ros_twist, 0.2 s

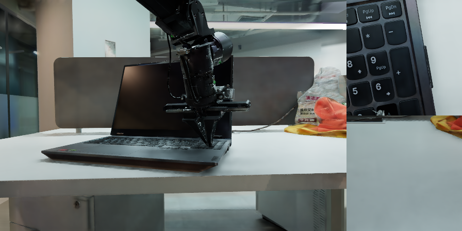R 241 -303 119, 98 -3 -21, -4 -100 -3, 88. L 420 -72 32, 34 -18 -92, -47 -88 0, 0. Camera -36 -10 97, 100 2 -2, 2 -100 -1

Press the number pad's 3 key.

right_twist: {linear: {x: 0.000, y: 0.000, z: 0.000}, angular: {x: 0.00, y: 0.00, z: 0.00}}
right_gripper: {position: 0.088}
left_twist: {linear: {x: -0.010, y: 0.003, z: -0.018}, angular: {x: -0.01, y: -0.01, z: 0.01}}
left_gripper: {position: 0.000}
